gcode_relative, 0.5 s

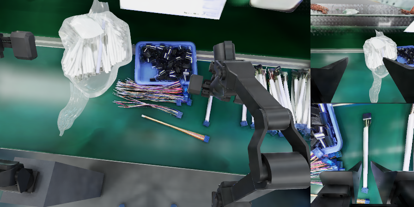R 351 -271 40, 20 -2 -98, -12 -99 0, 22. L 352 304 271, 75 -2 -67, -1 -100 1, 86. Camera 28 -102 738, 36 4 -93, 11 -99 0

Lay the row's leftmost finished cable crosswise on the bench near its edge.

T1 G91 G1 X0.4 Y-0.1 Z-21.9 A0.0 B0.0 C0.0 S23.5
T2 G91 G1 X0.0 Y0.0 Z0.0 A0.0 B0.0 C0.0 S86.0
